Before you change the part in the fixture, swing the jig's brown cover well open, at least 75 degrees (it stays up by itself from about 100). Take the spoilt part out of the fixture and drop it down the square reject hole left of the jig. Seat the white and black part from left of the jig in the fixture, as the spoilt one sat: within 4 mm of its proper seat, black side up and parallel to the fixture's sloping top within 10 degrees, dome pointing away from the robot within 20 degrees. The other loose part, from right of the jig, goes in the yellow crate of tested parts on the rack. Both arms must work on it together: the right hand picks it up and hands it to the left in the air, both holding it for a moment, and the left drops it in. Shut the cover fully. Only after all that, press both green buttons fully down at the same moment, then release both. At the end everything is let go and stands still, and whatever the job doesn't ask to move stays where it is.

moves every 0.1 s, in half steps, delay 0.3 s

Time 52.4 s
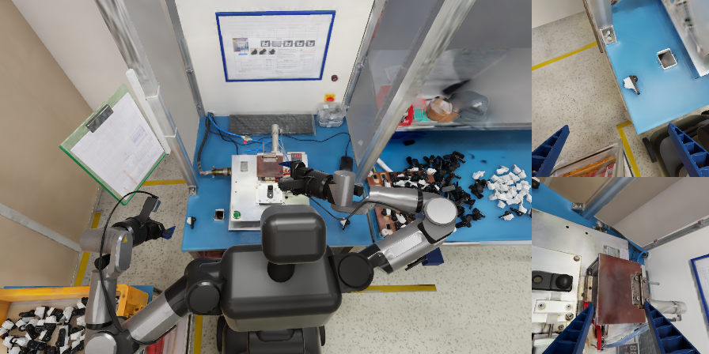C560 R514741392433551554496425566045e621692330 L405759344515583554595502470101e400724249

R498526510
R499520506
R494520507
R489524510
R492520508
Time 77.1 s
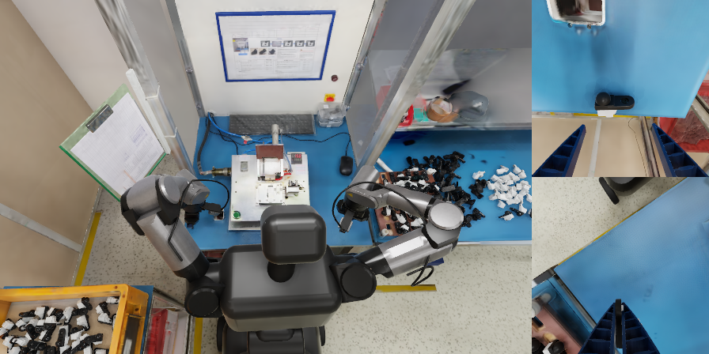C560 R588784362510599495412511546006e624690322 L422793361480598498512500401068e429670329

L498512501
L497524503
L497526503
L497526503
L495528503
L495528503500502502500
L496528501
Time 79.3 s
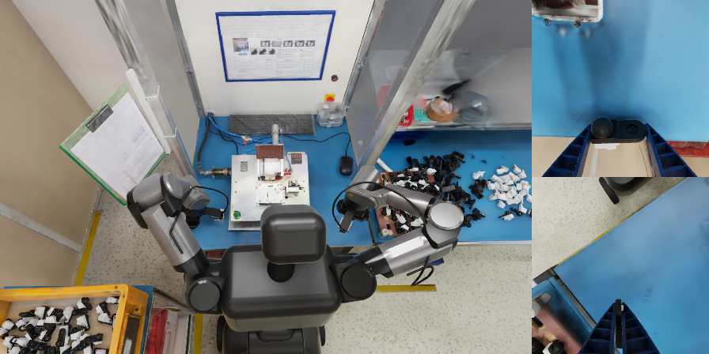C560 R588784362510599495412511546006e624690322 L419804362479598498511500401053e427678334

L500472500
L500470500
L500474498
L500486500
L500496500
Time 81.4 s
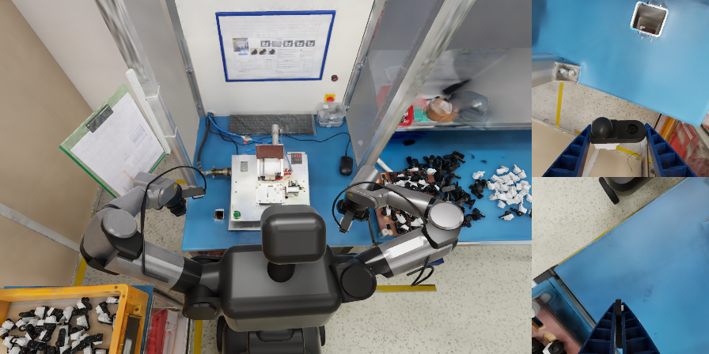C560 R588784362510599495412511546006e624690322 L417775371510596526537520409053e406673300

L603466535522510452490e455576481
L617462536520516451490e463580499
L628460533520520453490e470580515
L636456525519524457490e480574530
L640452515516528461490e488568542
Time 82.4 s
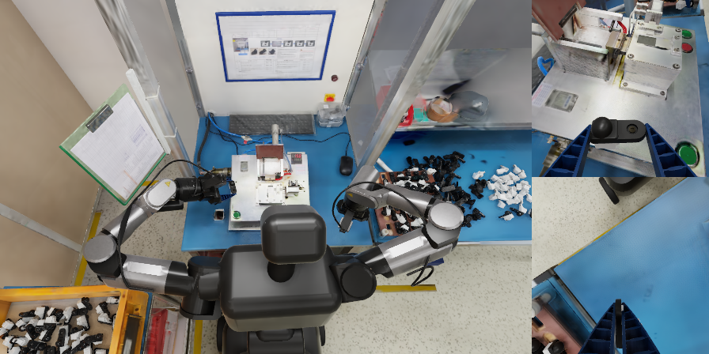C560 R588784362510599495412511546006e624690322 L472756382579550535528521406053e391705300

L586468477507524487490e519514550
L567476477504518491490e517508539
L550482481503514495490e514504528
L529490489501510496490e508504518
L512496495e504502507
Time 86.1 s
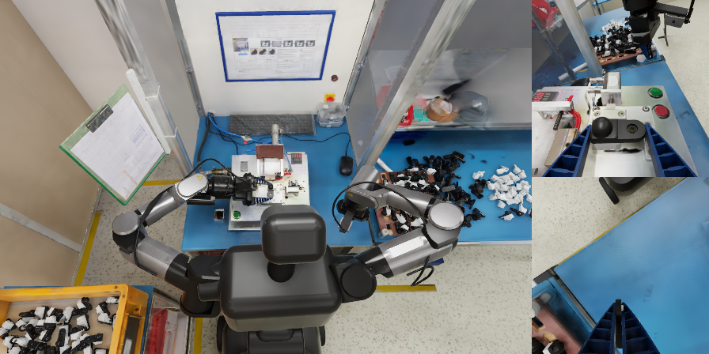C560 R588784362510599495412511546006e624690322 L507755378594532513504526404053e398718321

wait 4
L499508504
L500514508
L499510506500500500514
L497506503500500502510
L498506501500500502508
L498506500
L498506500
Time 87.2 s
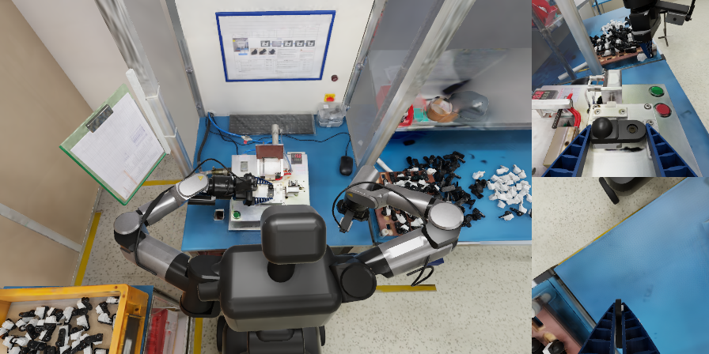C560 R588784362510599495412511546006e624690322 L507756379594531513504526404058e399719321

L498506500
L497494497
L495482495
L494472492
L496466493
L498466491
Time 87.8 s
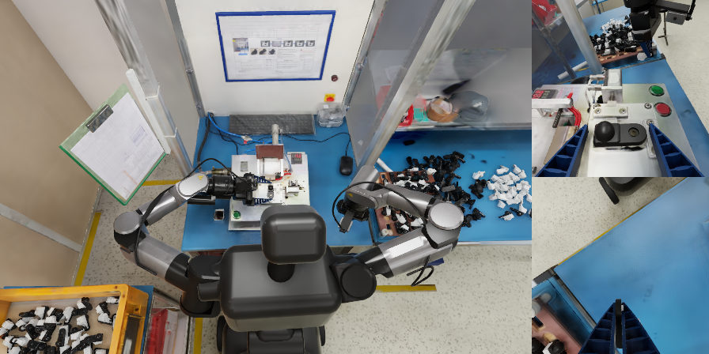C560 R588784362510599495412511546006e624690322 L507756378594532512504526403062e399719321

L498466491
L499478496
L499476496
L498470493
L498466493
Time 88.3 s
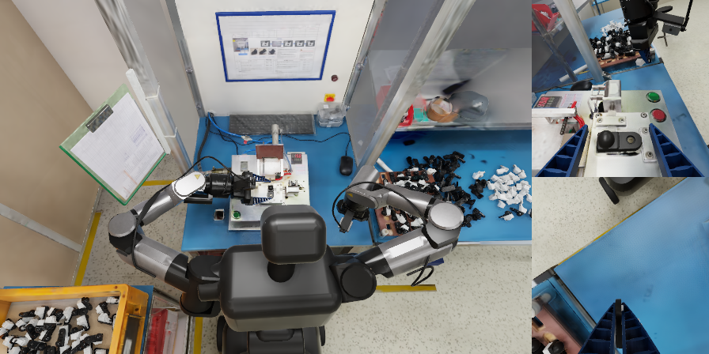C560 R588784362510599495412511546006e624690322 L506749376594533513504526404062e397714319

L498466493
L498466491
L498466491
L498478493
L499488498
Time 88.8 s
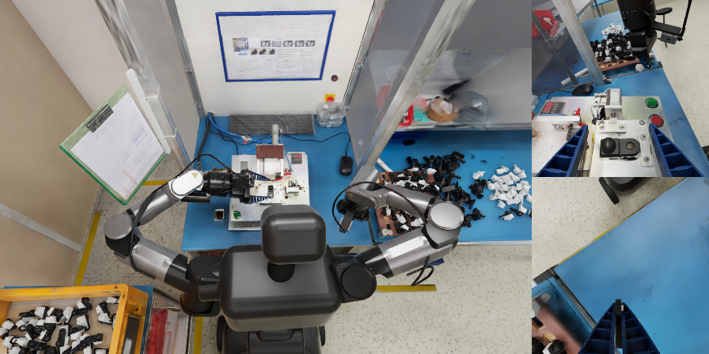C560 R588784362510599495412511546006e624690322 L505742375594533513504526403062e397711317

L500494500
L500494500
L500494500
L502494500
hold
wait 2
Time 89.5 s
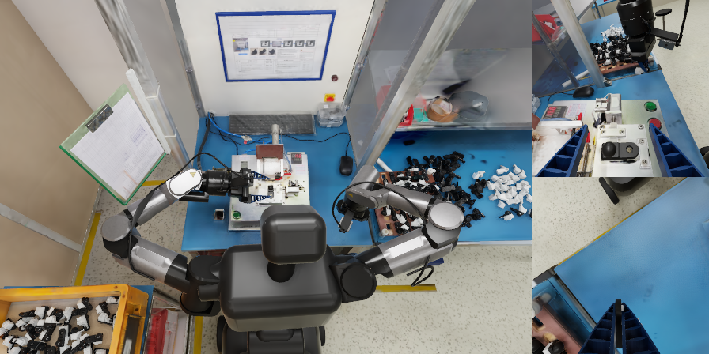C560 R588784362510599495412511546006e624690322 L505740374594532512504526403062e396709316

hold
R497500497e500500500
R488500491497500505495e500498500
R473500483491500510495e498498501
R462498477490502514495e497496503
R450496469488502518495e495494503
R441492463484504523495e495492503
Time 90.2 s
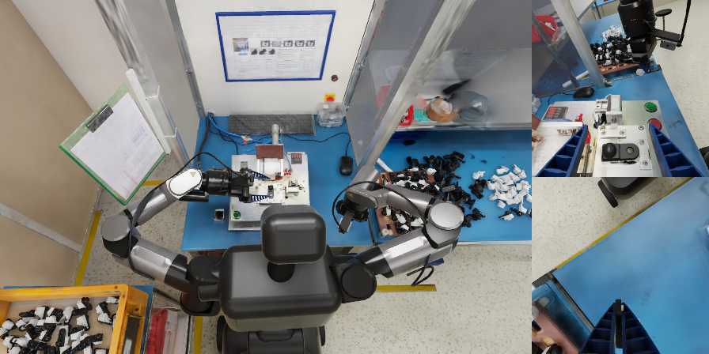C560 R586784360507600493411510546006e624689322 L505740374594532512504526403062e396709316

R431488463484504525495e495492505
R425482463483506527495e493490504
R416474463482508531495e493488504
R413466467482512533495e491488504
R410458474482516533495e491486504
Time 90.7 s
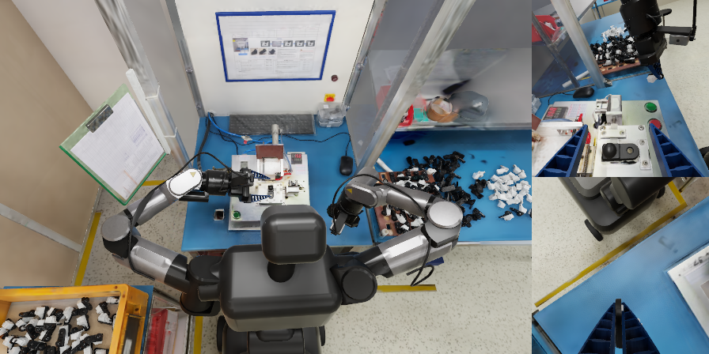C560 R568781350484596478413496549006e623688323 L505739374594532512504526403062e396709316

R410450482482518533495e491486504
R410444491483520535495e491486504
R413440502486522534495e489484502
R419436513486524532495e489484502
R424434525487528530495e489484502
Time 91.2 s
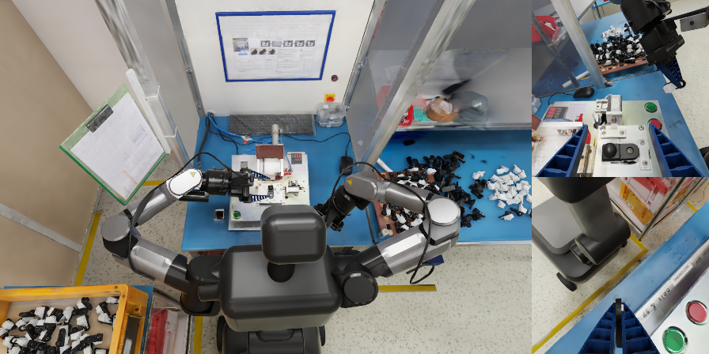C560 R543769343450580468426480564006e621685323 L505739374594532512504526403062e396709316

R432436535487530528495e490484498
R440436543490530526495e490482498
R451440550492530523495e491482496
R458444554493532521495e491484494
R468450556491530519495e493486496
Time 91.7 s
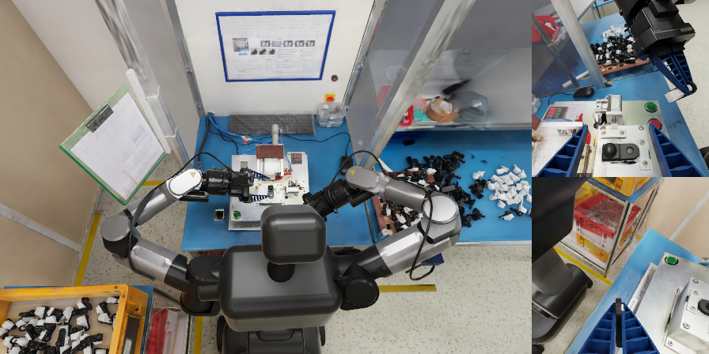C560 R523752350423558476452471583006e619681323 L505739374594532512504526403062e396709316

R477456554492528515495e493486496
R483462553495526513495e493486494
R488466549495524511495e495488495
R494474544496520507495e495490495
R498480534497516505495e495492497
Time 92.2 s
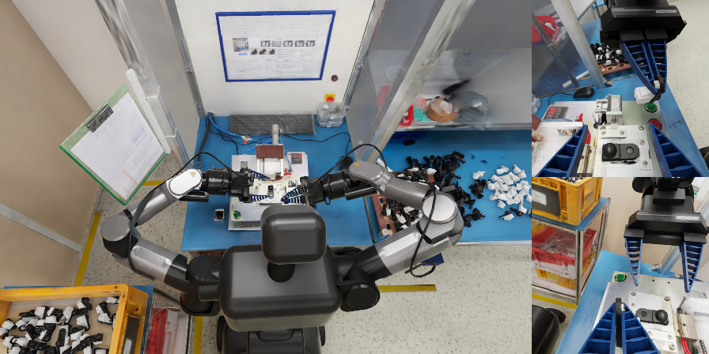C560 R516739363410544493479472594006e617678323 L505739374594532512504526403062e396709316

R500488525497512503495e497494497
R501494515500508502495e499496498
R501498506e498498500
hold
hold
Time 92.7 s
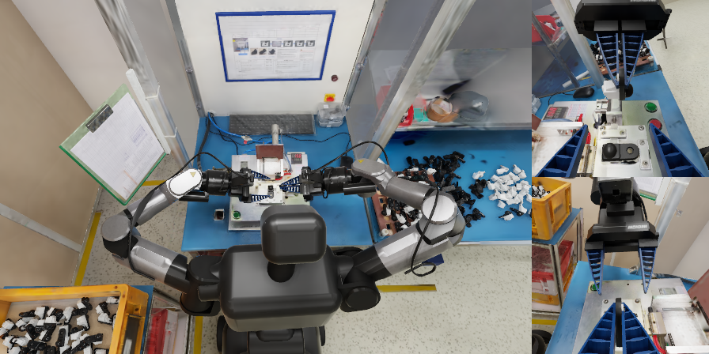C560 R514734372408538506496474597006e616676322 L505739374594532512504526403062e396709316

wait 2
R494502501 L508500500
R490504500 L514500501
R488506499 L517502498
R490506500 L517502498
R492506500 L515502497
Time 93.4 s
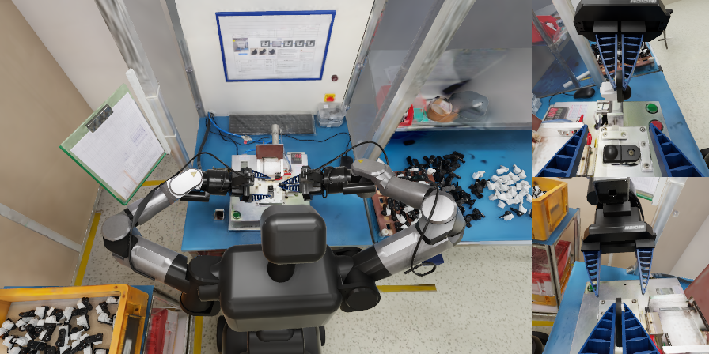C560 R513734373408538507497474597006e616675322 L506739375594532513504526403062e397709317

R492504500 L513500499
R492504500 L513502499
R494502499 L509502498
R496502499 L507504498
R496502499 L506504499
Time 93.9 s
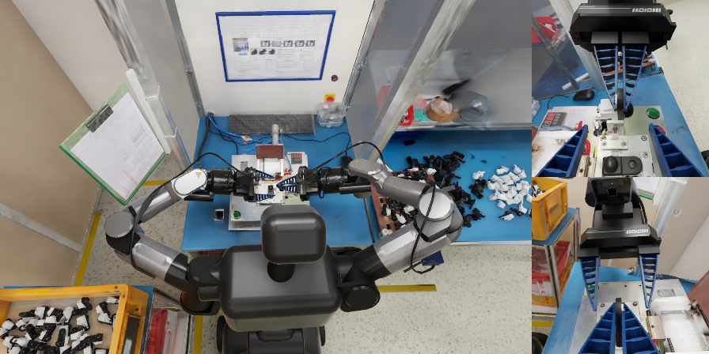C560 R511735373408538507497474597006e615675324 L509739375594532513504526403062e398709319

R496502499 L509504498
L508504500
R498502500 L507504498
L504504499
R498502500 L504504499
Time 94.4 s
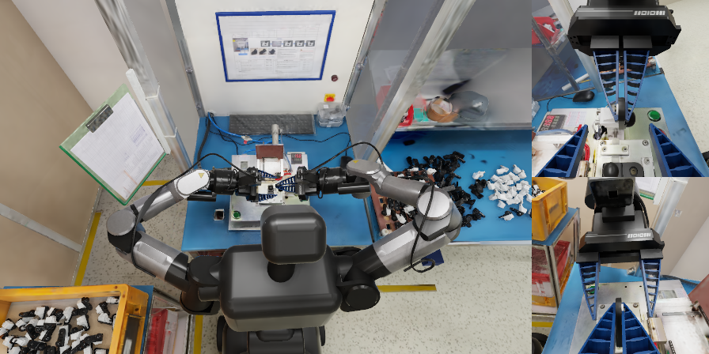C560 R511735373408538507497474597006e614675324 L511739375594532513504526403062e399709321

L506504499
R498502500 L506504499
R498502501 L504504499
R496500501 L504504499
R498500501 L504504499
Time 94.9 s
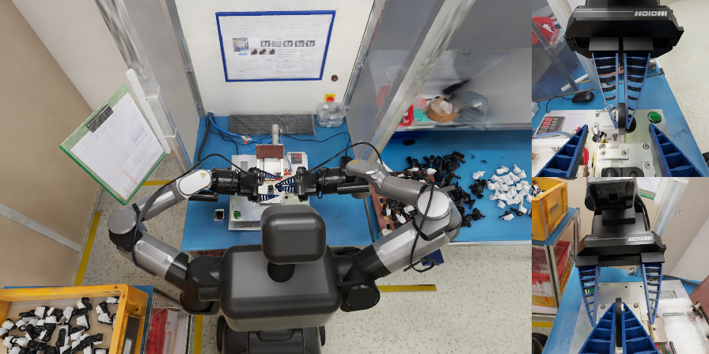C560 R510735373408538507497474597006e614675325 L513740375594532513504526403062e399710322

L506504499
R498502501 L506504499
L504504499
L502504499
L500502498500500500460
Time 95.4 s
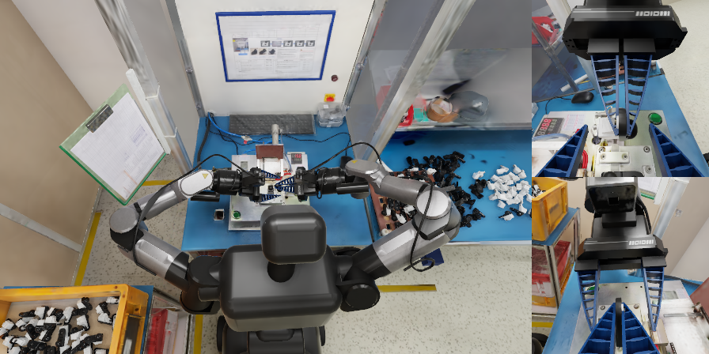C560 R510735373408538507497474597006e614675325 L514740375594532513504526403062e400710323

L500502498500500500460
L500502498500500500460
L500502498500500500463
L500502498500500500463
L500502498500502500463
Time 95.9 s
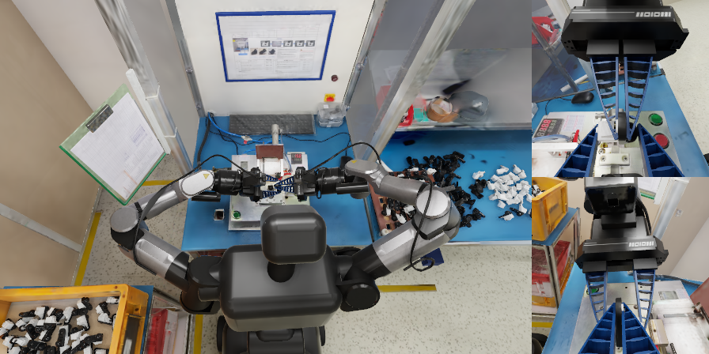C560 R510735373408538507497474597006e613675325 L515741375594532513504526403038e400710323

hold
hold
hold
hold
hold
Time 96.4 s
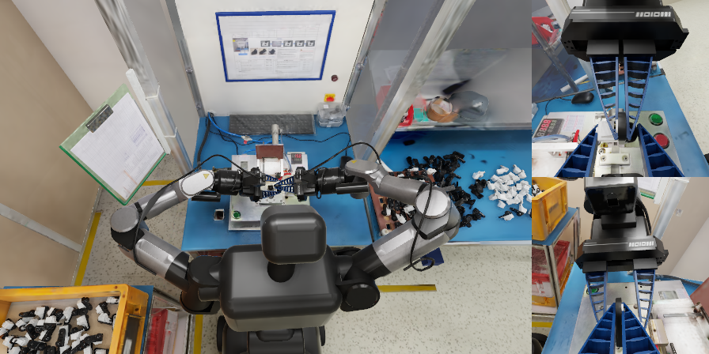C560 R510736373408538507497474597006e613675325 L515741375594532513504526404038e400710323

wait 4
R500500500500500500520
R500500500500500500520
R500500500500500500514
L499498506
L499498506
L497498503
L497498503
R511496498
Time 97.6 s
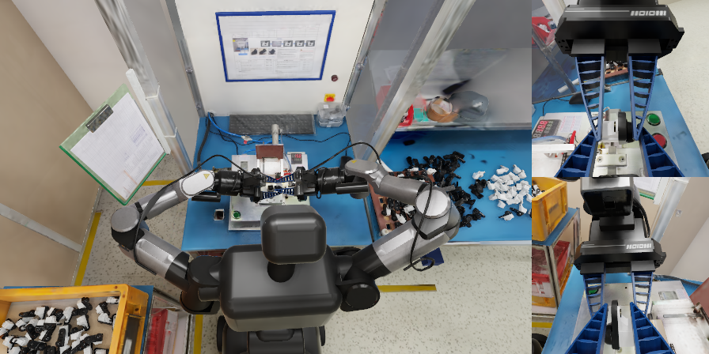C560 R509735373408538507497474597024e614675325 L515741375594532511503526403038e400711323

R519494498
R520490501
R518490500
R516492500
R512494501
R512486501 L496490499
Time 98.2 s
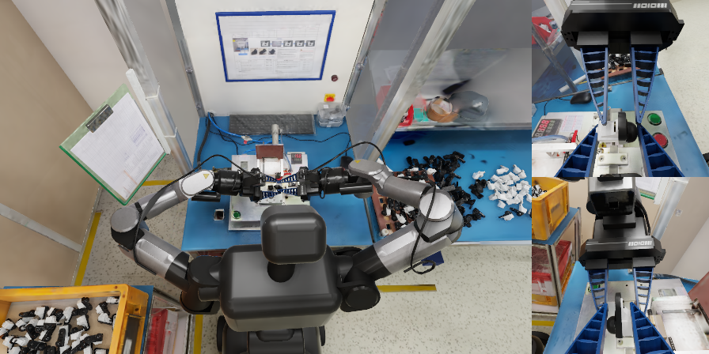C560 R513734372408538507496474597024e615675322 L515741375594532512503526403038e400710323

R512476501 L492480498
R514472501 L492476498
R514472501 L492476498
R512474501 L492478498
R506484501 L496486499
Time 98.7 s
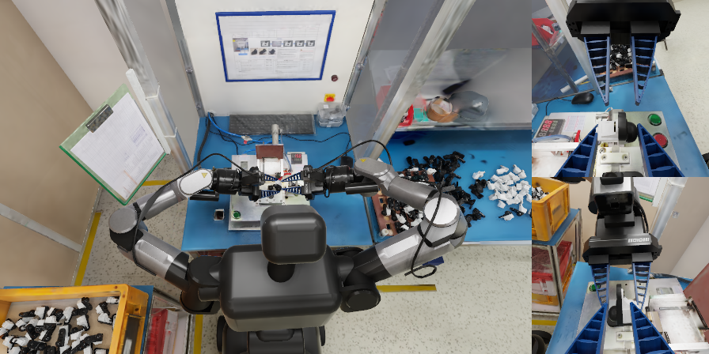C560 R516730372408538507496475597024e617675319 L513738375594532512504526403038e400709322

R501494502 L498496500
hold
hold
hold
R503502511501500496500e495494505
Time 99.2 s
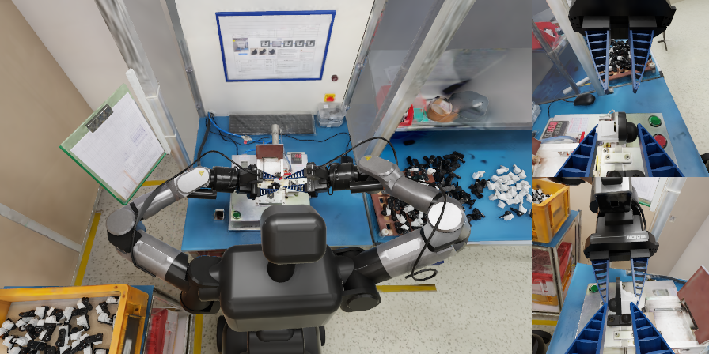C560 R518727372408538507497474597024e617674317 L512735375594532512504526403038e399708321

R511506542506504485500e479480511
R516504578511508470500e458464521
R516494605518512461500e440454529
R504480618522514460500e426452534
R492468617523514462500e419458536
R479460602524512471500e422468533
R473460580519508480500e436478528
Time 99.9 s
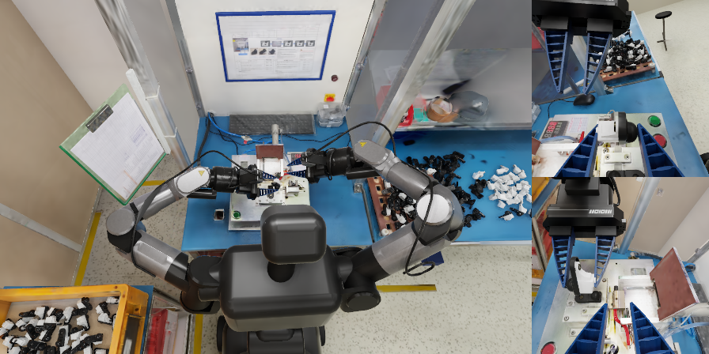C560 R521726393422559520497465594024e606667322 L512735375594532512504526403038e399708321

R479476546512504486500e458488519
R489492518503502495500e482496508
R497500503
hold
hold
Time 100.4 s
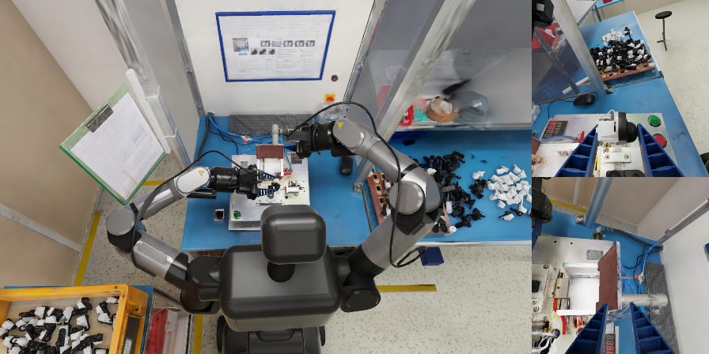C560 R517719409434568533496453588024e593661328 L512735375594532512504526403038e399707321

hold
L492504500503500503490e498496493
L465518500512500511490e489490477
L429538495521504524490e480480456
L392554488528506536490e474472436
L361566481532510547490e473462417
L333574466532514555490e480450405
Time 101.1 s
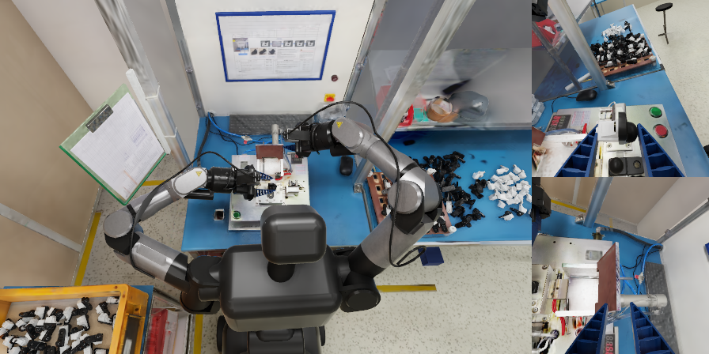C560 R517719410434568533496453588024e593661328 L505739374591539514500534406038e397704315

L313574449528518564490e490440395
L298570426518522570490e505434394
L292554409509526572490e519430396
L294532391499528572490e534424401
L304514373487528569490e547422415
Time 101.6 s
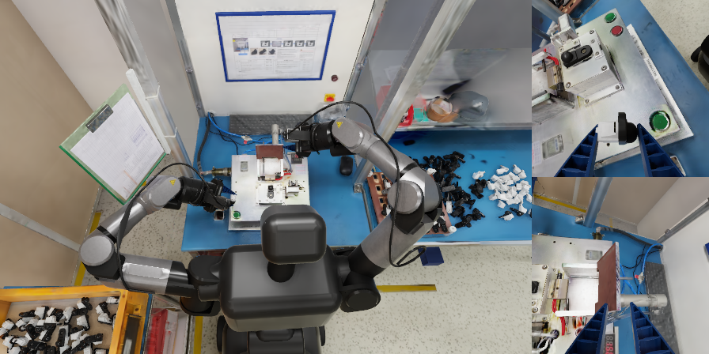C560 R517719410434568533496453588024e593661328 L460757363562577516461548421038e395691292

L328492370481526561490e555430427
L355476377477522554490e557438442
L387468390475518543490e553450459
L421468417478512530490e541464473
L456478450488506518490e526478486
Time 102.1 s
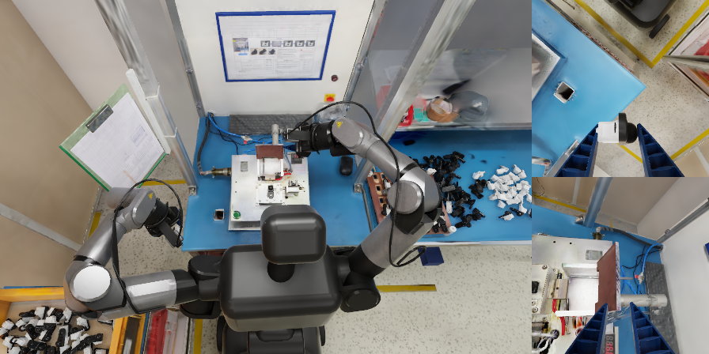C560 R517719410434568533496453588024e593661328 L412759332511599496424506435038e404675272

L484490482494502507490e512492495
L497498495
hold
hold
hold
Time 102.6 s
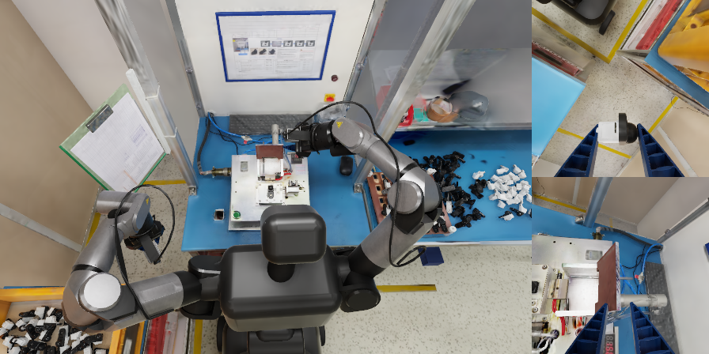C560 R517719410434568533496453588024e593661328 L402754320496599486421488440038e411668266

L488500497501500502490e503500495
L455492489506492510490e509500480
L410480474509482521490e520500462
L374470449512474528490e528502445
L354466415513466532490e535508430
L346466379510460533490e540518421
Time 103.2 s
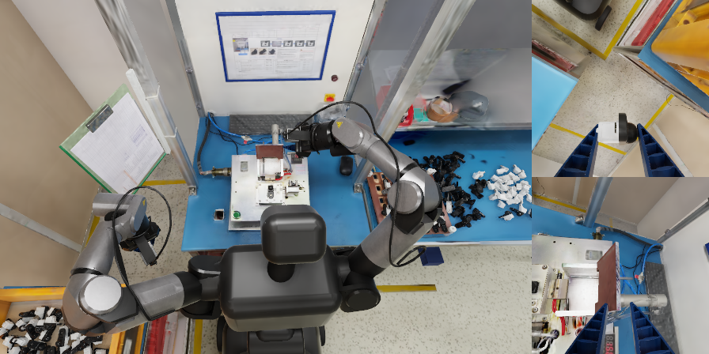C560 R517719410434568533496453588024e593661328 L392752318489599488426484435038e414669262

L357474344509456531490e541528417
L380488317506454526490e543540416
L410508303504456519490e542548420
L443530309503460513490e540552429
L471544330501466506490e534550442
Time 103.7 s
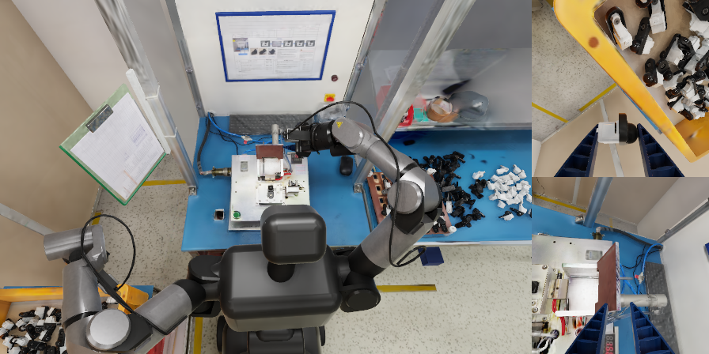C560 R517719410434568533496453588024e593661328 L358745289467594488455473415038e422672246

L490544370500476502490e524542459
L499530426500486500490e516526475
L500514473500494500490e507512489
L499504496
hold
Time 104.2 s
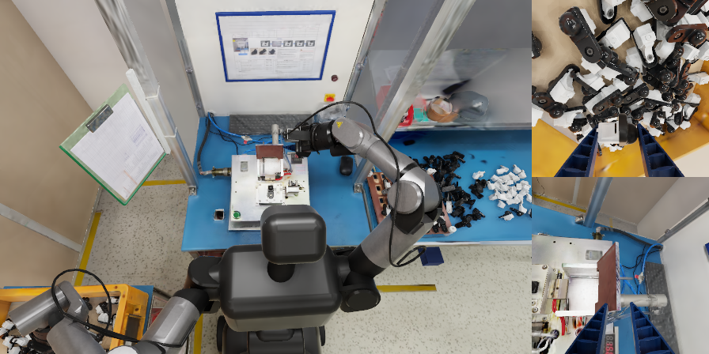C560 R517719410434568533496453588024e592661328 L347753246465591477484470406038e430683231

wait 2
R491508504 L500502500502500500525
R484516508 L500502500502500500525
R479518509 L500500500500500500522e505474514
R479518509 Le506466518
R484514506 L503500497
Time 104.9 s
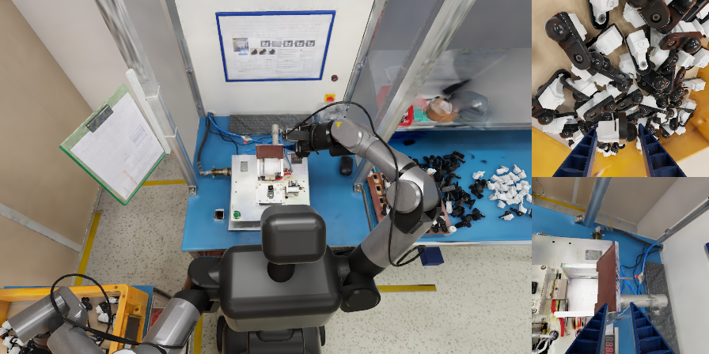C560 R516720410434568533497454589024e592661329 L347753245465591477485470406049e431684230

R484514506
R480516507
R478518507 Le505476514
R477520509 Le504474515
R484514506
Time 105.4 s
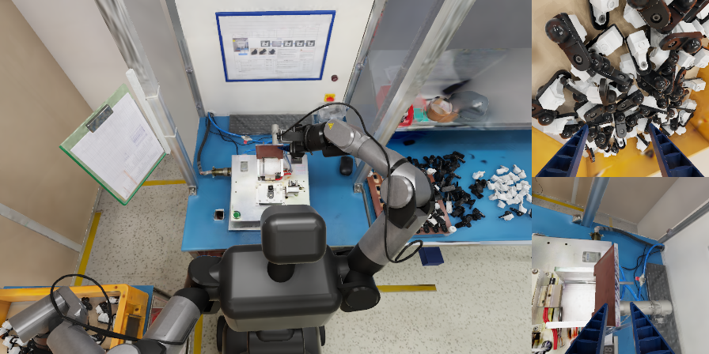C560 R511725413434568533497454588024e589662332 L347753245465591477485470406062e431681232

R492506490506498499500
R497498477512498501500
R501494469514500501500
R500494473512500501500
R500502473510500500500
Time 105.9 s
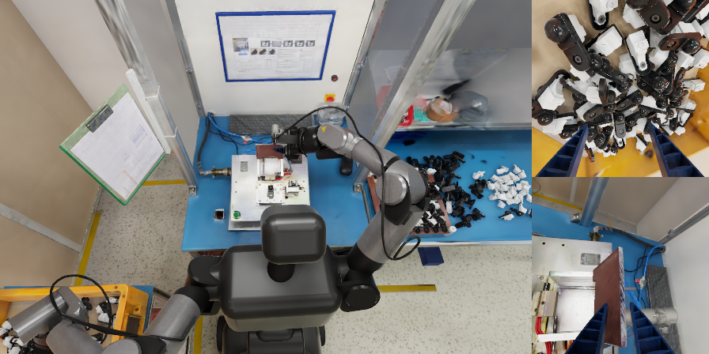C560 R508728412434567535496450587024e588662333 L347753245465591477485470406062e432678233

R500508475512500501500 Le502486509
R500512473512498501500 Le502486509
R501510471512498501500
R501508478508500502500
R500512482508500502500
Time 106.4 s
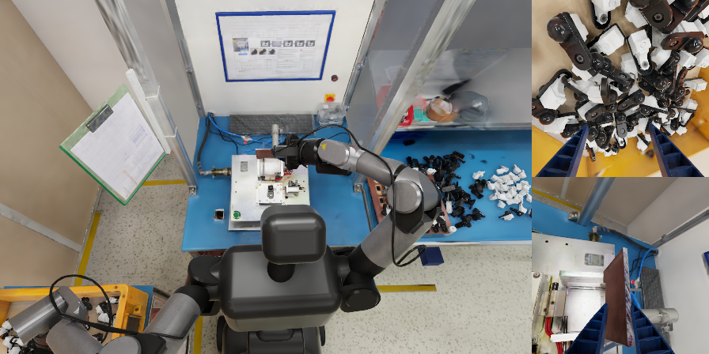C560 R508730406434562542496441581024e593661328 L347753245465591477485470406062e432677234

R500516484512500501500
R501522480512500501500
R501522480510500500500
R502520482508500500500 Le502488509
R501522488508500500510 Le502486511
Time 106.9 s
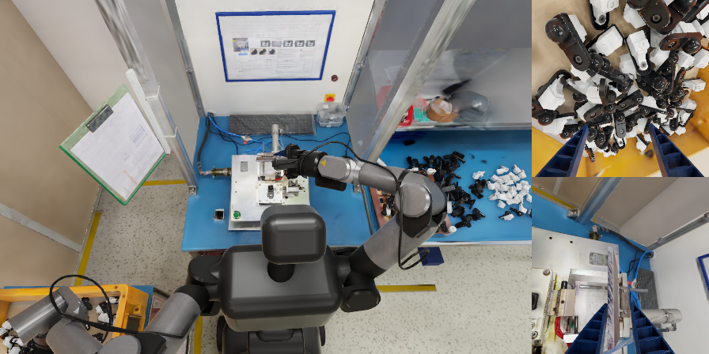C560 R509734401434557548497433574024e597662326 L347753245465591477485470406062e432676235

R500526492508500502510
R500528490508498502506
R500528490508498502500
R500524492
R499524498
